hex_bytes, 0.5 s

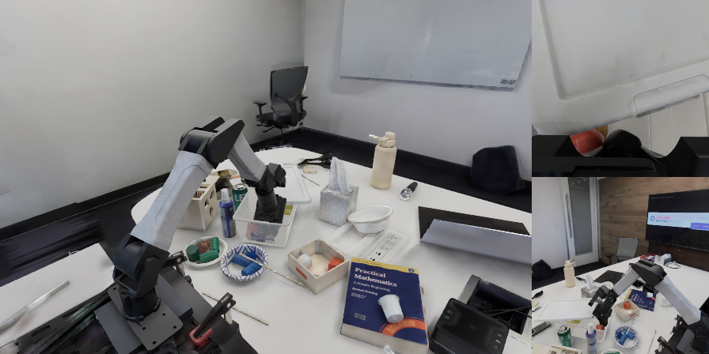R -9 610 824, 11 88 46, 97 0 -24, 46. Camera 663, -2 44 90, 100 4 0

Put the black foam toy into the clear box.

7FF7FA8027FE8077FF874
